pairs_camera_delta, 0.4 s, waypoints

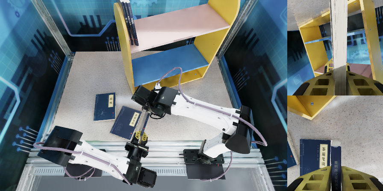R 36 57 730, -9 9 99, 93 38 5, 9. L -10 174 688, 25 -69 68, -92 -38 -5, 9. Camera 849, -1 -50 -86

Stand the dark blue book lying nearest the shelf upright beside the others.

R: position x=+9 y=-23 z=-16 rotation rx=+5.4 ry=+1.6 rz=+0.5 grip=-9 | L: position x=-3 y=+8 z=-7 rotation rx=+0.0 ry=-0.7 rz=+0.3 grip=+37
